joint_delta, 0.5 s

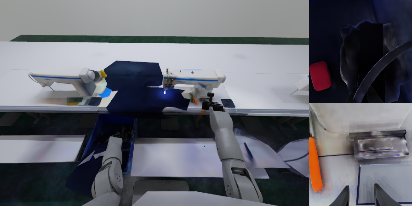R joints -13 -11 -5 74 -7 -41 4, 709 -370 31, 72 -6 -69, -9 -100 -1, 27. L joints 17 2 29 -30 -43 11 27, 542 351 -280, 44 -12 -89, -27 -96 0, 9. Torso joints -295. Base. Camera 158 60 780, 60 0 -80, 0 -100 0

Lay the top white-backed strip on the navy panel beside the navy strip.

R469497505458502474500501 L501502501506501492495495 B500500500
